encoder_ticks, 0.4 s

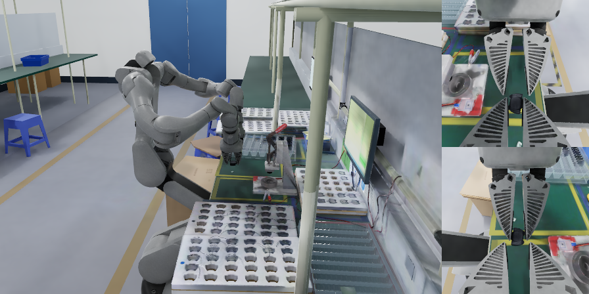R joints -37 -58 -54 -128 25 -57 57, 410 -28 107, 0 53 -85, 100 -1 0, 43. L joints 37 55 55 -127 -24 59 -57, 412 8 105, 0 -54 -84, -100 0 0, 27. Camera 539 -1765 818, -10 93 -34, 99 11 0
1626,1384,1430,588,2336,1401,2699,43,2467,2669,2674,601,1777,2715,1398,27

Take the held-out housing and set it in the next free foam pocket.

1622,1394,1422,593,2328,1405,2692,44,2467,2669,2674,601,1777,2715,1398,23
